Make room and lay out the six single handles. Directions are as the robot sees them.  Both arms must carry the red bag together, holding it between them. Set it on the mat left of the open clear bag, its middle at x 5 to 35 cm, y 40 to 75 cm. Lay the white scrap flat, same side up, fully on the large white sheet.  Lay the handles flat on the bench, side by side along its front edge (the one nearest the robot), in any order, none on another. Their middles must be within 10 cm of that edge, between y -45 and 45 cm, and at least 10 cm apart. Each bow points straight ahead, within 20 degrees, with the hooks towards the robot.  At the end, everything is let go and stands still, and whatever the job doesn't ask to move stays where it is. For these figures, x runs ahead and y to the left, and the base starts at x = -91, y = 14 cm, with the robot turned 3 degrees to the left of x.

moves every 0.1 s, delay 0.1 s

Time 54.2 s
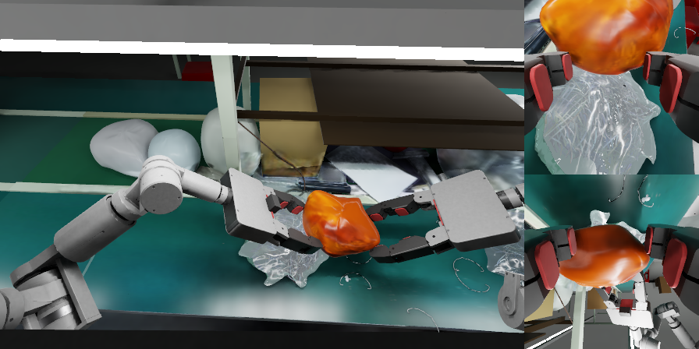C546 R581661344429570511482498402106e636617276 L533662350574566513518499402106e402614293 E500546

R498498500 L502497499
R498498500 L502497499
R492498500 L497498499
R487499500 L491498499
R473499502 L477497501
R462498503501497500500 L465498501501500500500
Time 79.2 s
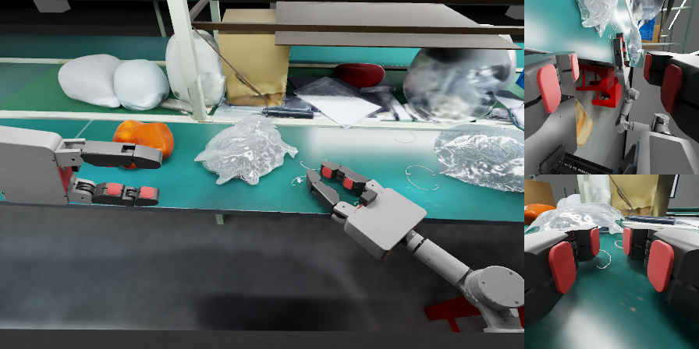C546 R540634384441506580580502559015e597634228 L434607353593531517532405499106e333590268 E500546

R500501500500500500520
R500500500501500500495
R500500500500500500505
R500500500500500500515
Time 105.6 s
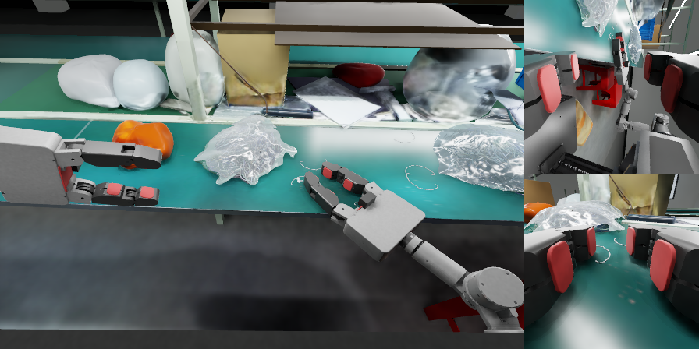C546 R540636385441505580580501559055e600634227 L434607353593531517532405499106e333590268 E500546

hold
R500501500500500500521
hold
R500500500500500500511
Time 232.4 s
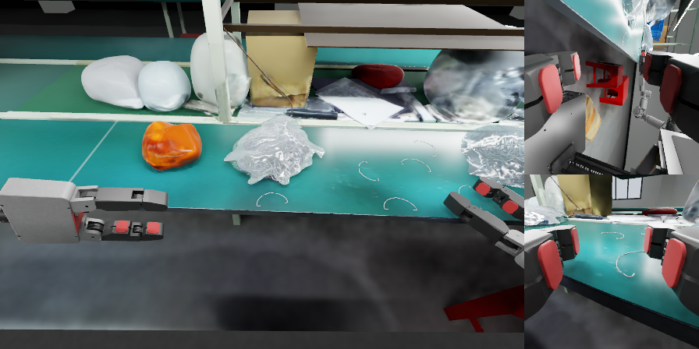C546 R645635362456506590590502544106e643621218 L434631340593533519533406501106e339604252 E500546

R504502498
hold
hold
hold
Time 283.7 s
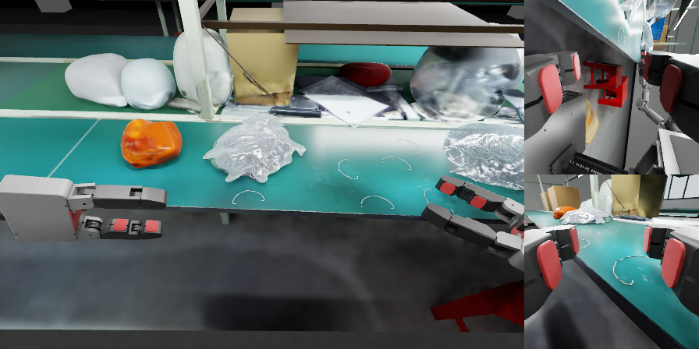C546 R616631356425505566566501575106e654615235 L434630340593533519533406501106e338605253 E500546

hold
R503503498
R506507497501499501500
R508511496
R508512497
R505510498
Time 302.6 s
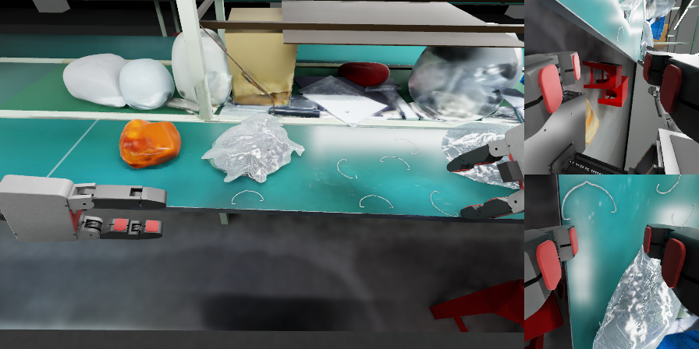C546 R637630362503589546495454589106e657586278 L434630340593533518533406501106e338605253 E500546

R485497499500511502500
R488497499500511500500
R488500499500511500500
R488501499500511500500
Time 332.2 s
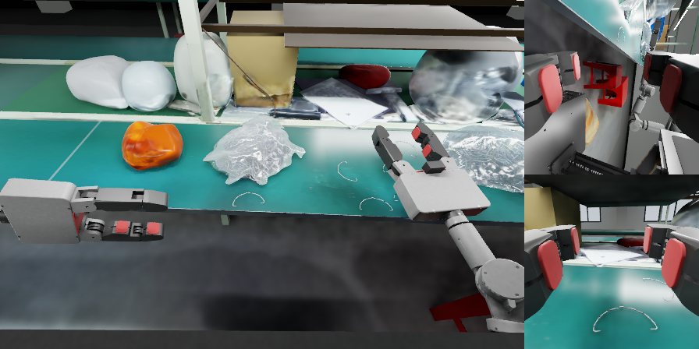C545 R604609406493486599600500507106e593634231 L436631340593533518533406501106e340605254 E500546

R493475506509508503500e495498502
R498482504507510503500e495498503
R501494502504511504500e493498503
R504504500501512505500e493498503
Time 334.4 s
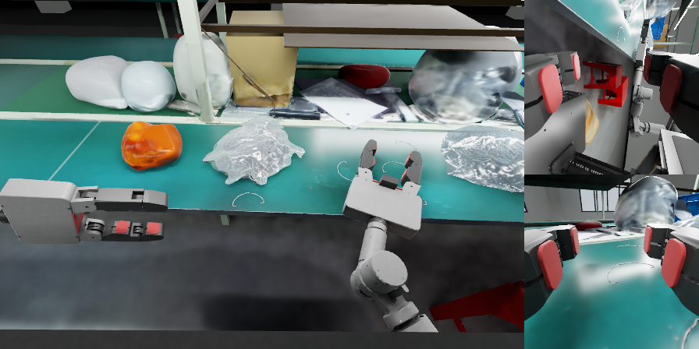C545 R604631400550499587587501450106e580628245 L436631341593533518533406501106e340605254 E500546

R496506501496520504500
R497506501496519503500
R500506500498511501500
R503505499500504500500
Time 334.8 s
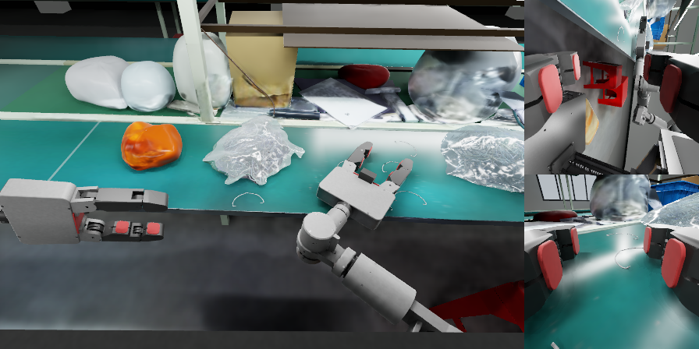C545 R601634402568505573573501432106e575619270 L435631340593533519533406501106e340605254 E500546

R501506500
R501502500
hold
hold
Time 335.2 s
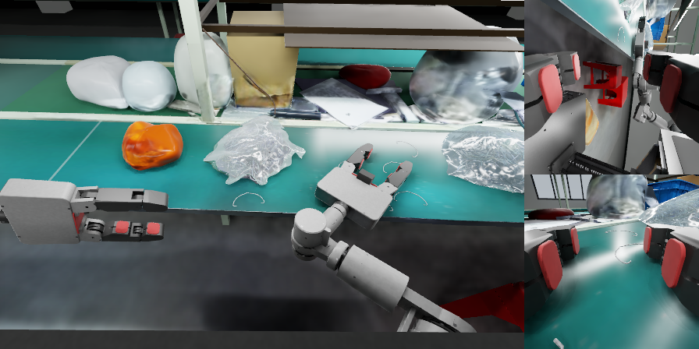C545 R602637401569506572572501431106e574617274 L436631340593533518533406501106e340605254 E500546

hold
R501500500
R502501500
R503502500
R503501500e508498507
R503501500e509497509
R504503499
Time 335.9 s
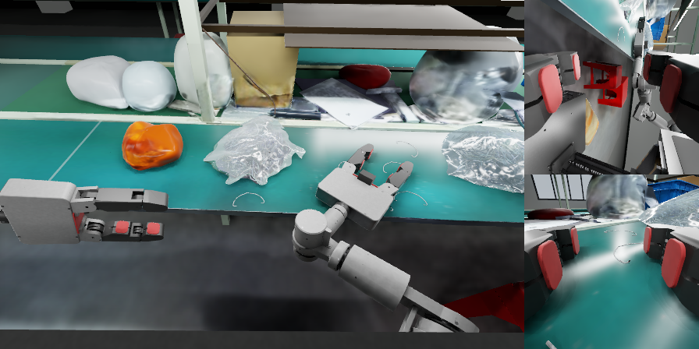C545 R603637401569506572572500431106e576617275 L436631340593533518533406501106e340605254 E500546

R503502500
R502501500
R501502500
R501502500e504495508
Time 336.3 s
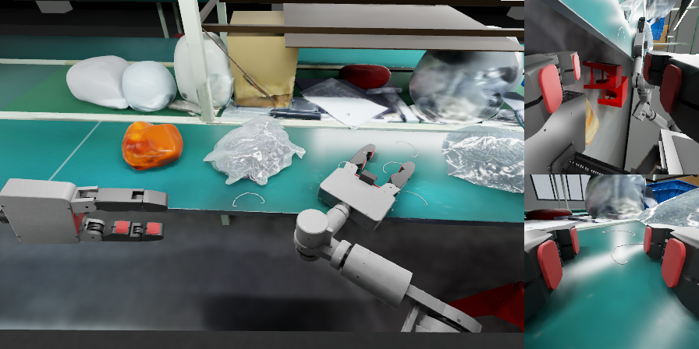C545 R604637401569505572572501431106e577616276 L436631340593533518533406501106e340605254 E500546

R500502500e505494509
R502502500
R501502499
R501503499
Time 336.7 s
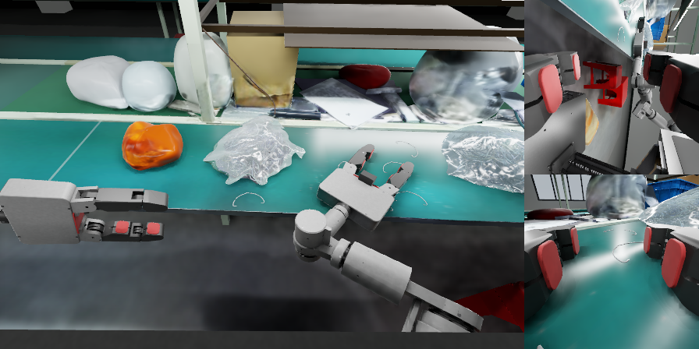C545 R604638401569505572573501431106e578615278 L436631340593533518533406501106e340605254 E500546

R500502500
R500502500e501495507
R500500500
R500500500
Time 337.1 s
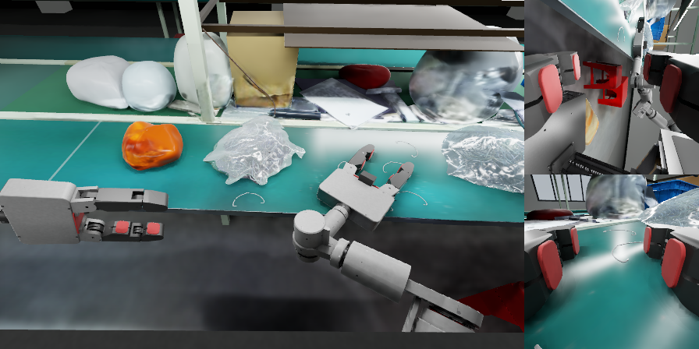C545 R604638401569505572572501431106e579614279 L436631340593533518533406501106e340605254 E500546

hold
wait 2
R500500500500500500492
R500499500500500500492
R500500500500500500484
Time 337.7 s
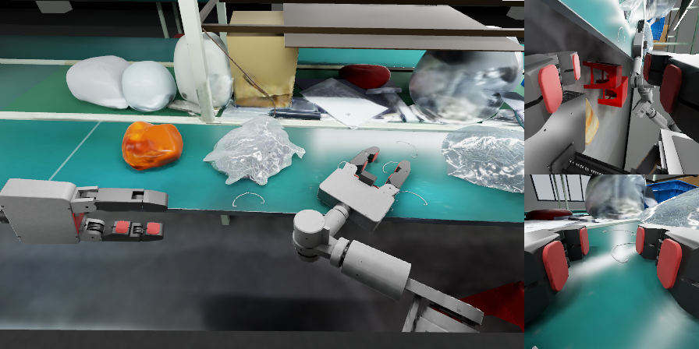C545 R604638401569505572572501431102e579614280 L436631340593533518533406501106e340605254 E500546

R500501500500500499484
R500500500
R500500500
hold
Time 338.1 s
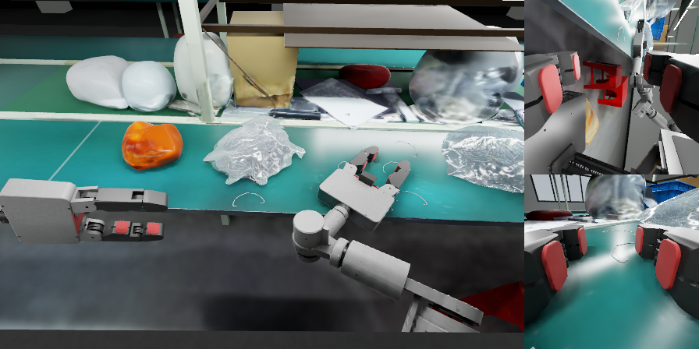C545 R604638401569504572572501431088e579614280 L436631340593533518533406501106e340605254 E500546

hold
R500500500500500500511
hold
R500500500500500500509
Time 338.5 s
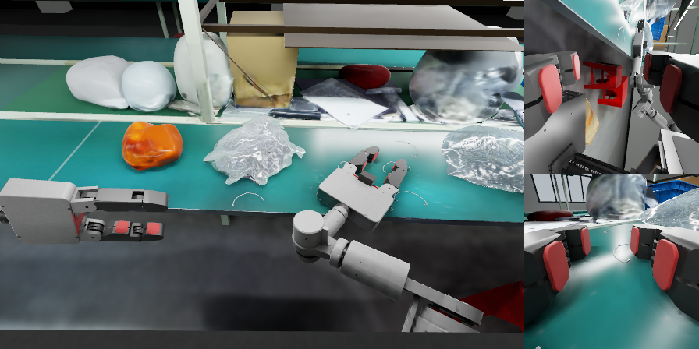C545 R604638401569504573573501431086e579614280 L436631340593533518533406501106e340605254 E500546

hold
hold
R500499500500500500505
hold
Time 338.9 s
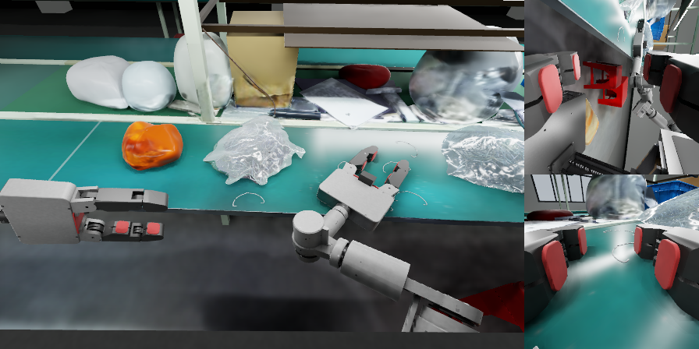C545 R604638401569504572572501431078e579614280 L436631340593533518533406501106e340605254 E500546

R500500500500500500508
hold
R499499500500500500509
hold
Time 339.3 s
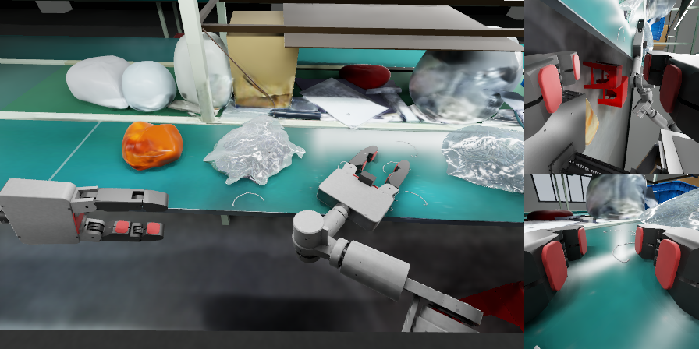C545 R604638401569504572572501431077e579614280 L436631340593533518533406501106e340605254 E500546

R500500500500500500505
hold
hold
R500499500500500500511
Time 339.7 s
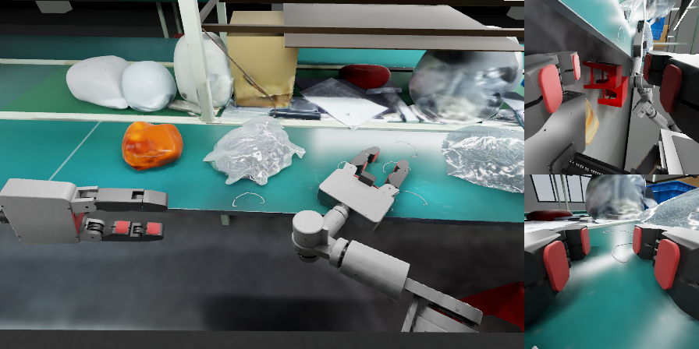C545 R604638401569504572572501431086e578614280 L436631340593533518533406501106e340605254 E500546

hold
R500499500500500500510
hold
R500500500500500500506
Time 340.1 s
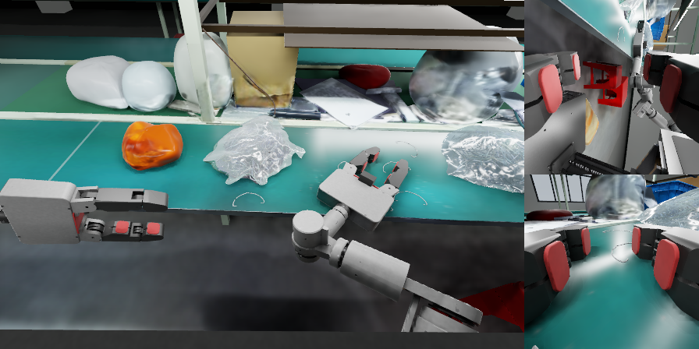C545 R604638401569504572572501431087e578614280 L436631340593533518533406501106e340605254 E500546

hold
hold
R500499500500500500506
hold
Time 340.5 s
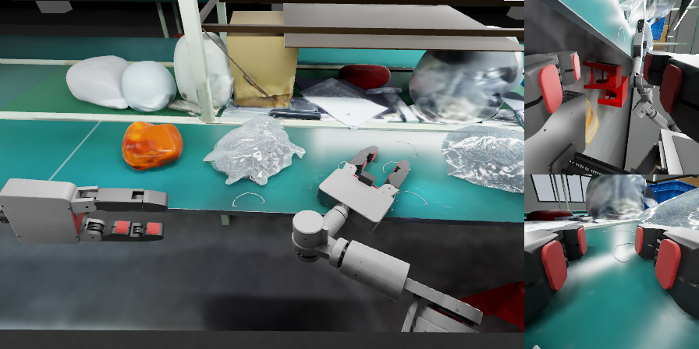C545 R604638401569504572572502431070e578614280 L436631340593533518533406501106e340605254 E500546

R500500500500500500512
hold
R500499500500500500506
hold
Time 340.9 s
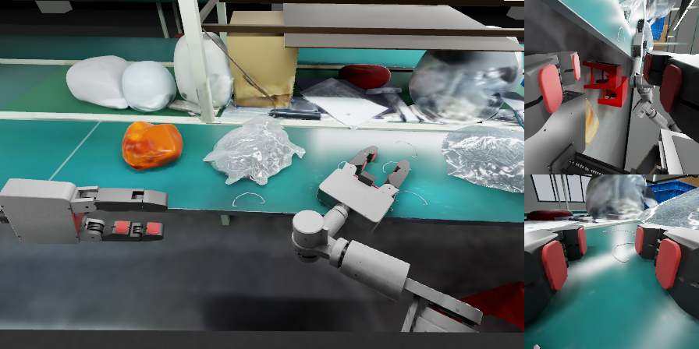C545 R604638401569504572572501431081e578614280 L436631340593533518533406501106e340605254 E500546

hold
R500500500500500500505
hold
R500500500500500500512
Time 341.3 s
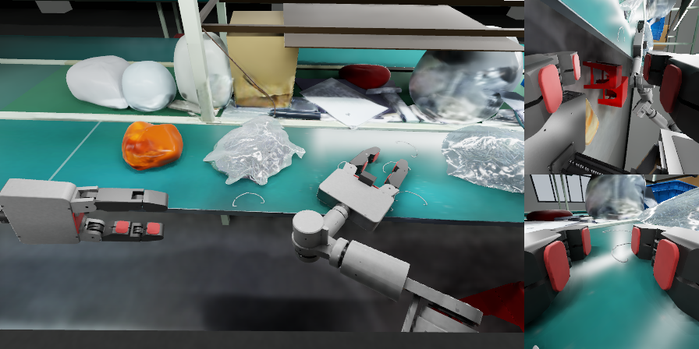C545 R604638401569504572572501431086e578614280 L436631340593533518533406501106e340605254 E500546

hold
R500499500500500500506
hold
hold
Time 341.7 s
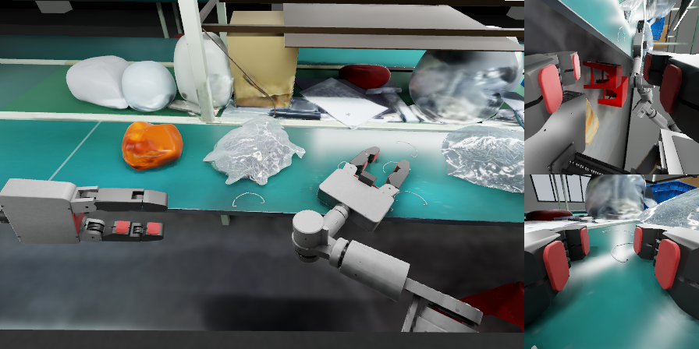C545 R604638401569504572572501431082e578614280 L436631340593533518533406501106e340605254 E500546

R500499500500500500507
hold
R500499500500500500512
hold
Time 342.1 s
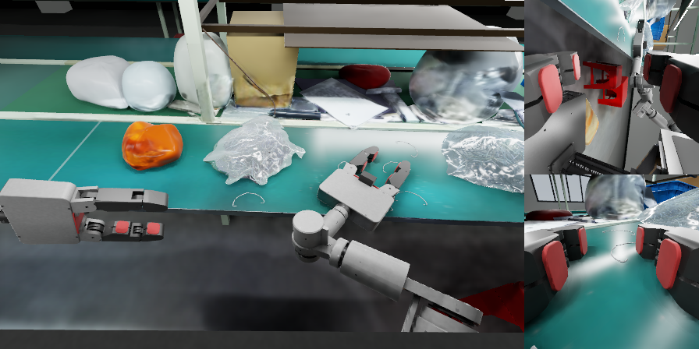C545 R604638401569504572572501431074e578614280 L436631340593533518533406501106e340605254 E500546

R500500500500500500506
hold
hold
R500500500500500500506
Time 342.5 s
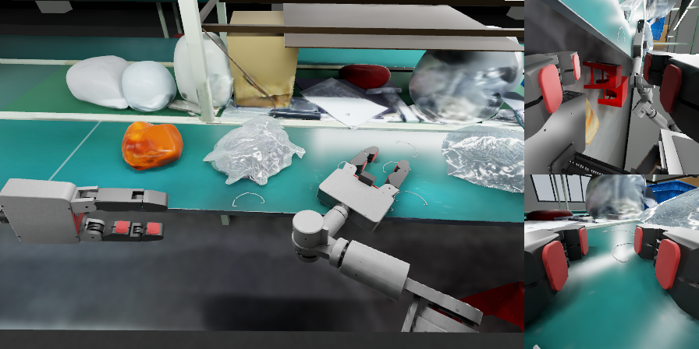C545 R604638401569504572572501431085e578614280 L436631340593533518533406501106e340605254 E500546

hold
R500500500500500500512
hold
R500499500500500500507
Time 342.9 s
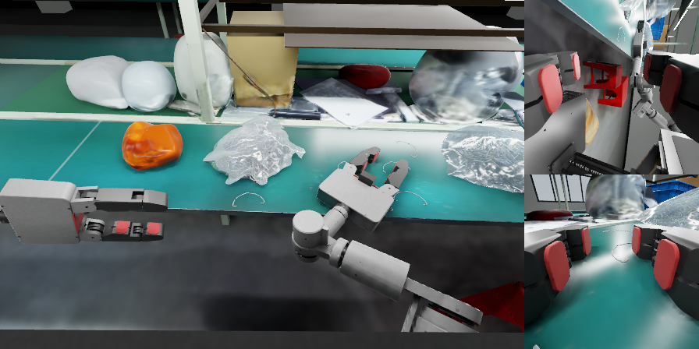C545 R604638401569504572572501431087e578614280 L436631340593533518533406501106e340605254 E500546

hold
hold
R500499500500500500506
hold
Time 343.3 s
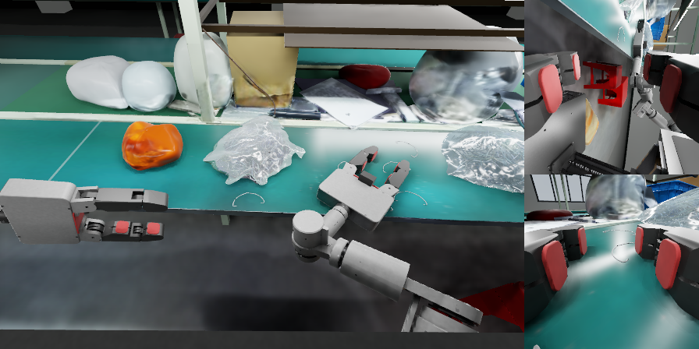C545 R604638401569504572572501431072e578614280 L436631340593533518533406501106e340605254 E500546

R500500500500500500510
hold
R500499500500500500508
hold
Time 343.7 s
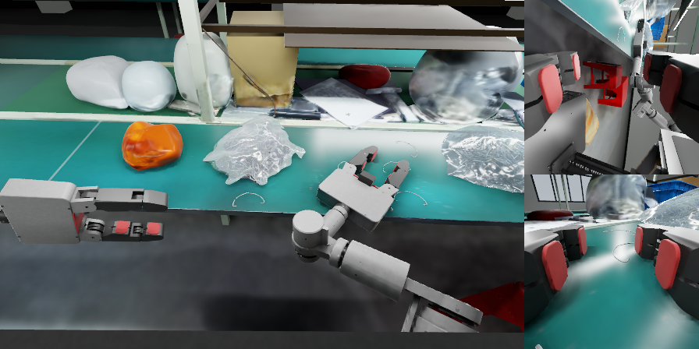C545 R604638401569504572572501431081e578614280 L436631340593533518533406501106e340605254 E500546

hold
R500500500500500500508
hold
R500500500500500500515
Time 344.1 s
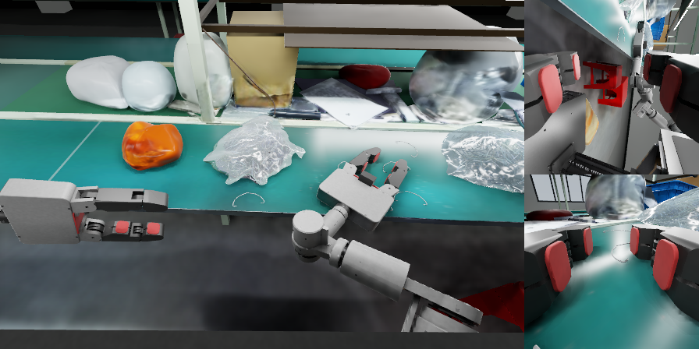C545 R604638401569504572572501431087e578614280 L436631340593533518533406501106e340605254 E500546

hold
R500499500500500500510
hold
R500499500500500500506
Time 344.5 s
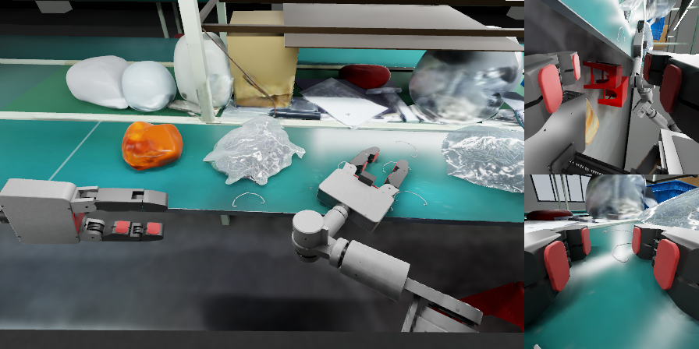C545 R604638401569505572572501431087e578614280 L436631340593533518533406501106e340605254 E500546

hold
hold
R500500500500500500510
R500500500500500500484
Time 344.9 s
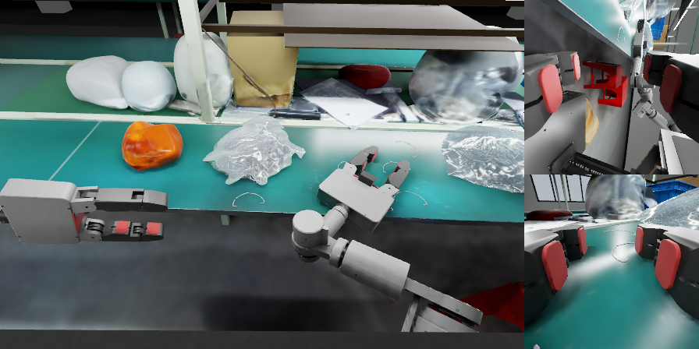C545 R604638401569505572572501431071e579614280 L436631340593533518533406501106e340605254 E500546

R500500500500500500484
R500501500500500500484
R500501500500500500484
R500502500500500500484
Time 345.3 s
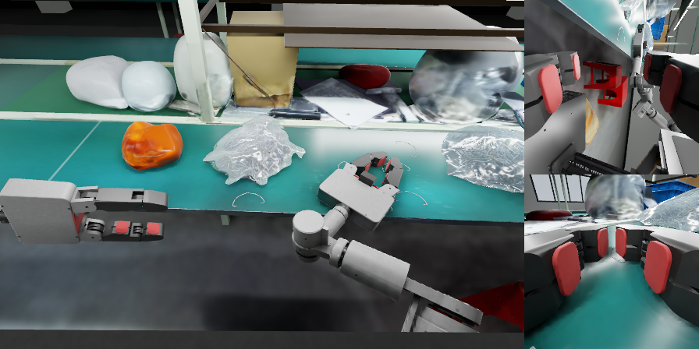C545 R603638401569504573573501431050e579614280 L436631340593533518533406501106e340605254 E500546

R500502500500500500484e502495506
R500501500500500500496e503495508
R500500500
R500500500500500500526
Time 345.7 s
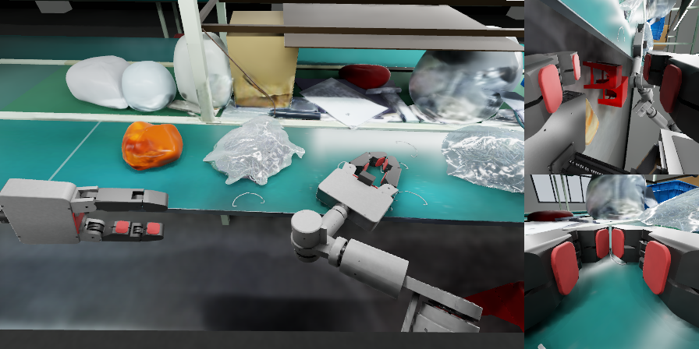C545 R603638401569504572572502431003e579613281 L436631340593533518533406501106e340605254 E500546

R501502499500500500526
R500500500500500500525
R500500500500500500494
hold
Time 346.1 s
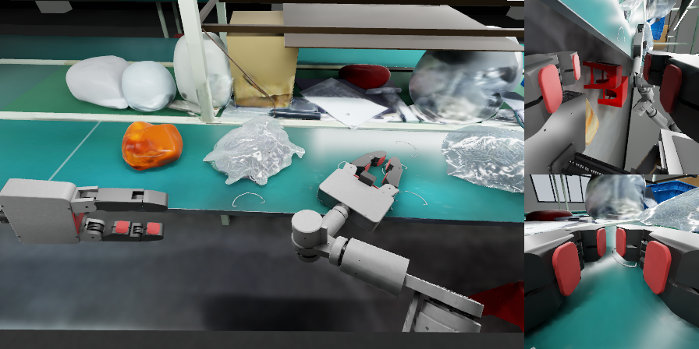C545 R604638401569504572572502431014e579612282 L436631340593533518533406501106e340605254 E500546

R500500500500500500525
hold
R501503499500500500506e497502496
R502503499500501500522e496502496
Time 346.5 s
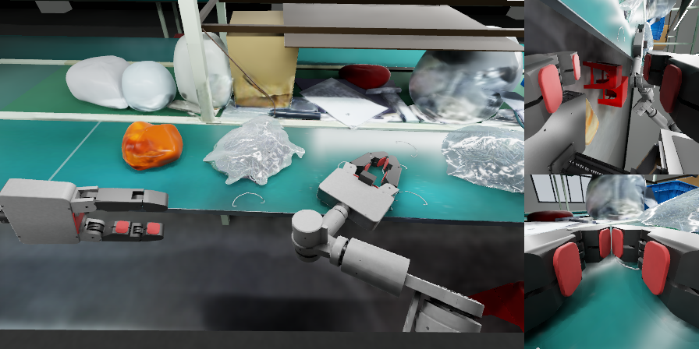C545 R604638401569504572572502431036e579613282 L436631340593533518533406501106e340605254 E500546

R500501499500500500495
R498500500500500500507
R500500500500500499510
hold
